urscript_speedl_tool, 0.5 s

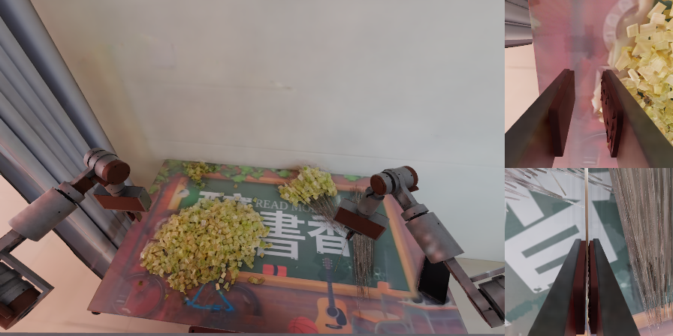R 359 814 422, 0 100 -1, 84 0 -54, 1. L -417 759 464, 0 100 0, 100 0 -8, 17. Base. Camera 884, 0 73 68, 100 0 0

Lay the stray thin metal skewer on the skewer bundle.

speedl(in_tool([0.165, 0.073, 0.034, -0.01, 0.00, -0.56]), a=5) # right
rq_move(255) # right
speedl(in_tool([0.000, 0.000, 0.000, 0.00, 0.00, 0.00]), a=5) # left
rq_move(201) # left
set_base([0.000, 0.000, 0.000])
